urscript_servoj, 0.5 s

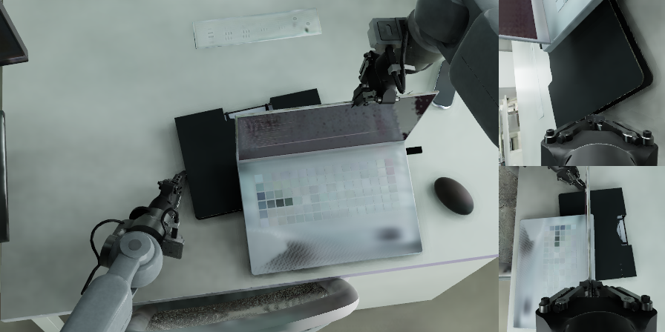R joints 50 56 -111 53 55 -2 -69, 644 -286 293, 7 26 -96, 100 -2 7, 5. L joints 29 -74 22 -55 55 4 12, 680 34 14, 75 -38 -55, -49 24 -84, 0. Camera 177 -24 1247, 37 -6 -93, -16 -99 0
servoj([0.8780, 0.9690, -1.9440, 0.9165, 0.9600, -0.0324, -1.2036]) # right
rq_move(242) # right
servoj([0.4980, -1.2899, 0.3850, -0.9632, 0.9658, 0.0748, 0.2174]) # left
rq_move(255) # left

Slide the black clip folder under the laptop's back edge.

rq_move(255) # right
servoj([0.3526, -1.4477, 0.4593, -0.6854, 0.9469, -0.0359, 0.1470]) # left
